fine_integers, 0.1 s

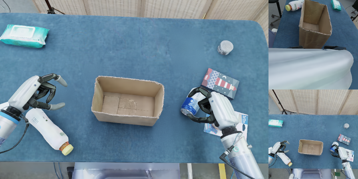R 337 -194 184, 19 81 -55, 97 -7 24, 51, tips -10 96 114, -24 140 132, -26 82 77, -42 82 68, -57 81 56. L 357 212 195, 5 -93 -35, 98 -3 21, 51, tips 8 91 120, 24 135 140, 34 77 102, 40 80 69, 56 80 59. Camera 148 7 758, 38 -3 -92, 2 -100 4
33733,-19379,18380,-16527,-17524,-11251,5125,-1035,9591,11363,-2435,14029,13234,-2630,8207,7725,-4185,8203,6831,-5668,8093,5614,35726,21234,19510,15577,13037,-8412,5116,773,9099,11961,2442,13526,13979,3356,7727,10195,3975,8023,6918,5555,8033,5867

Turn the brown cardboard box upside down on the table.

33920,-18110,18276,-16365,-17019,-11274,3936,-913,9842,11028,-2432,13589,13206,-2630,8207,7725,-4185,8203,6831,-5668,8093,5614,35949,19966,19478,15399,12708,-8941,3909,712,9369,11677,2454,13092,13930,3356,7727,10195,3975,8023,6919,5554,8033,5867
